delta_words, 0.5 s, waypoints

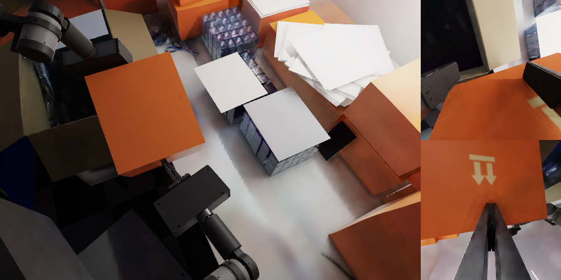R -111 630 258, -60 13 79, -80 0 -61, 0. L -276 641 540, 16 96 25, 97 -19 12, 85. Camera 958, 0 89 46, 100 0 0

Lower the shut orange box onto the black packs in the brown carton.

R left 27 up 8 away 14 tipaway 0 L left 23 up 15 away 8 tipaway 2 cw 4 tipleft 1 open 1
